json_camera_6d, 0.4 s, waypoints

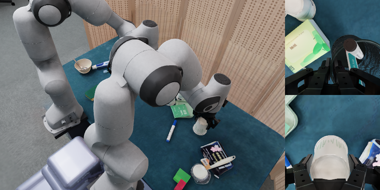R 307 144 1045, -1 63 78, 71 55 -44, 59. L 41 -121 1191, 2 63 77, -92 32 -23, 5. Camera 1010, 0 -63 -77
{"right": {"position": [0.307, 0.144, 1.045], "rotation": [0.709, -0.543, 0.450, 0.705, 0.553, -0.443], "gripper": 0.059}, "left": {"position": [0.041, -0.121, 1.191], "rotation": [0.392, 0.706, -0.590, -0.920, 0.315, -0.234], "gripper": 0.005}}

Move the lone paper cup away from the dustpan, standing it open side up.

{"right": {"position": [0.306, 0.144, 1.044], "rotation": [0.709, -0.544, 0.450, 0.706, 0.553, -0.443], "gripper": 0.059}, "left": {"position": [0.067, -0.062, 1.153], "rotation": [0.390, 0.710, -0.586, -0.921, 0.304, -0.246], "gripper": 0.000}}
